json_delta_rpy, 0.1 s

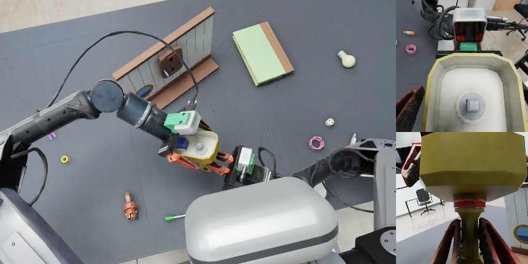R 296 15 286, 57 79 22, 82 -53 -21, 14. L 312 25 334, -55 -69 -47, -83 53 19, 89. Camera 164 69 1029, 26 -7 -96, -25 -97 0

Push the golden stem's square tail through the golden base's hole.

{"right": {"grip": 0.00}, "left": {"position": {"x": 4.9, "y": 7.6, "z": 11.8}, "rotation": {"roll": 0.1, "pitch": 0.6, "yaw": -0.3}, "grip": 1.00}}
